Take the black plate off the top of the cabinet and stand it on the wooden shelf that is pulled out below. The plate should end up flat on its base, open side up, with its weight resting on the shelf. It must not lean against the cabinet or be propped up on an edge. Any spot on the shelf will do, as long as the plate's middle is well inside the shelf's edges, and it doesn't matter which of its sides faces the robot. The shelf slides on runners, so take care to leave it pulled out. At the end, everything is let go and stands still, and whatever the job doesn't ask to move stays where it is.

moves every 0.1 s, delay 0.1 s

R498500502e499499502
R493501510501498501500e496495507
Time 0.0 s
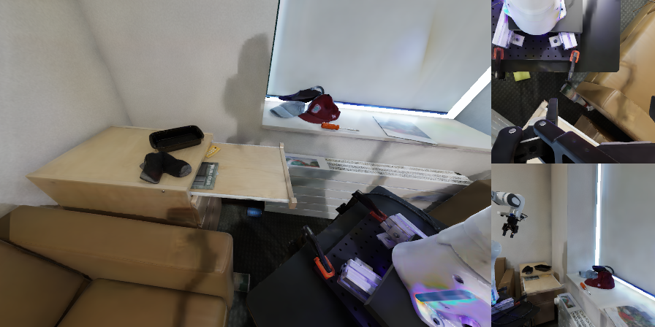C540 R546492303507595468418487444090e619432237

R485502521503495502500e490490515
R474503535504491503500e483484526
R464505550506487504500e474478539
R454507563507484504500e464474551
R444512574508481504500e455473561
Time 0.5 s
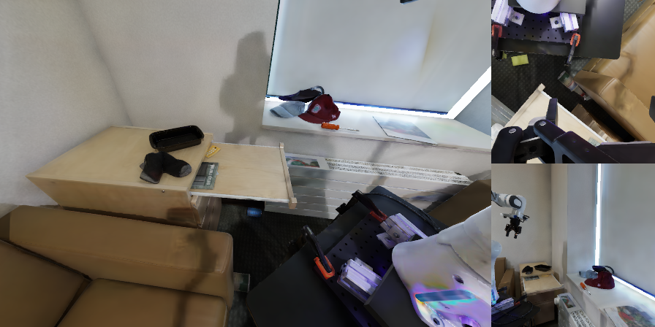C540 R539494312504596474423486438090e615429242

R435518583509478504500e446474570
R426525589510475504500e437479577
R418534593510473503500e429486581
R412543595511470503500e422495583
R435532570508478501500e440500562
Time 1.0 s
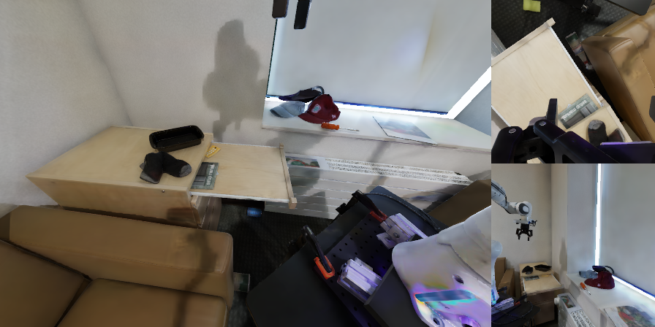C540 R515503341502599489444492417090e599422263

R432539569509477501500e437508560
R426546571511474501500e434516559
R414557575514468502500e426526562
R406571572514465501500e419537563
R429555552510475500500e437531547
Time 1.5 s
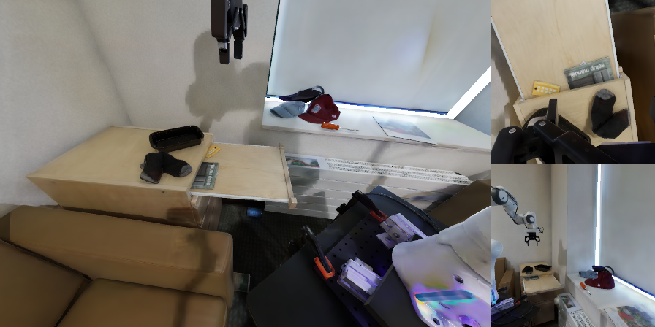C540 R489522365499600504475504403090e576425284

R431561549510475500500e437539543
R430563547512472500500e439545539
R425570546514468500500e437553537
R424579539514467500500e436560534
R428582531513468500500e439564529
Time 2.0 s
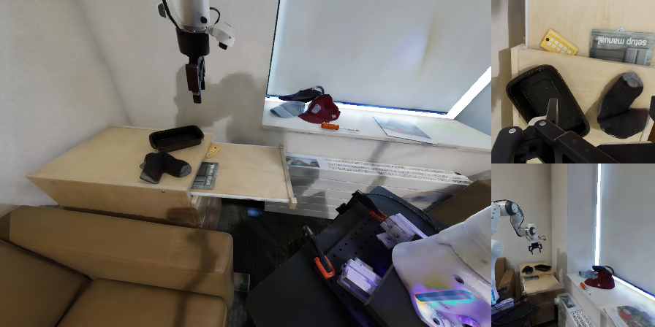C540 R463548379495598517510517402090e554439300

R436577525513471500500e446563524
R445567520512474499500e455559518
R455553517511477500500e465551513
R464538514509482500500e474541509
R474523513507487500500e482529506
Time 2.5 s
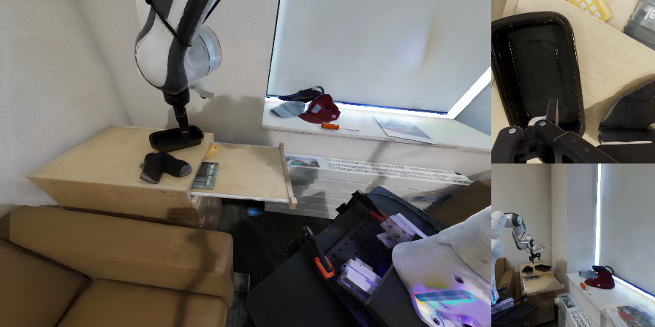C540 R444577383488596525541528413090e537457307

R482509513505492500500e490518503
R488499512504495500500
R491495512503497500500
R493494510503498500500
R495496508
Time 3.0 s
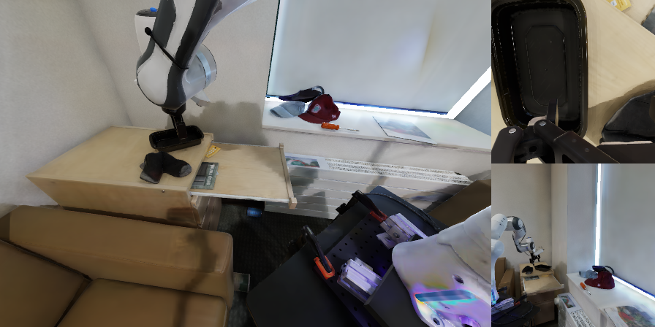C540 R440581384486595527548531418090e534463308

R496498507
R497499506
R497500504
R499500502
hold
